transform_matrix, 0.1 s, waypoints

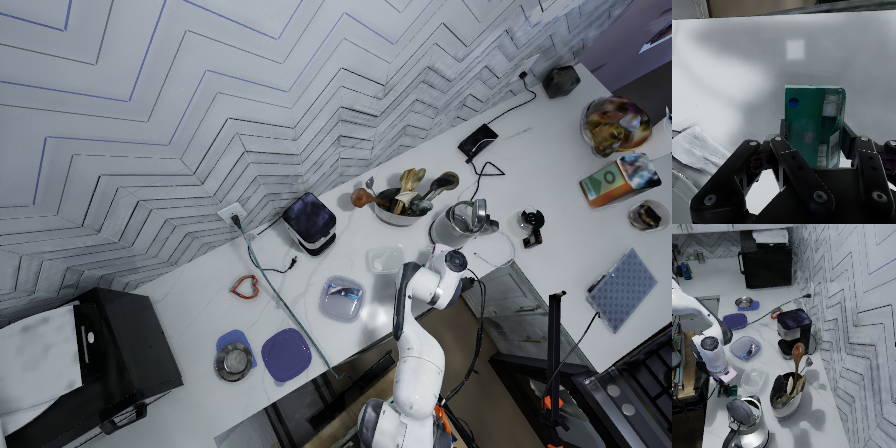R 372 -501 73, 0 0 -100, 18 98 0, 52. Camera 426 -112 1348, 24 -18 -95, -60 -80 0
matrix: -0.984 0.177 -0.002 0.372 0.177 0.984 0.000 -0.501 0.002 -0.001 -1.000 0.073; gripper: 0.052

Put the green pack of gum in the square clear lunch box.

matrix: -0.985 0.175 0.000 0.372 0.175 0.985 -0.001 -0.502 0.000 -0.001 -1.000 0.071
